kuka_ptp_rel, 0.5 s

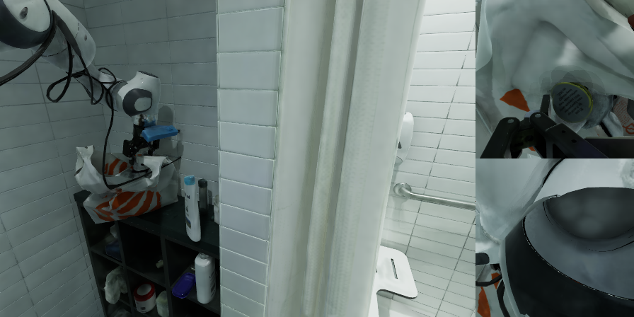R joints 11 31 -6 -93 26 128 -79, 700 124 189, 8 27 -96, -93 36 2, 76. Camera -66 -422 502, 93 19 -33, 20 -98 1

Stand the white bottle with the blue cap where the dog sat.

PTP_REL {A1 -0.72, A2 -3.42, A3 -0.41, A4 0.12, A5 -1.21, A6 -3.39, A7 1.48}
GRIP(84.0)
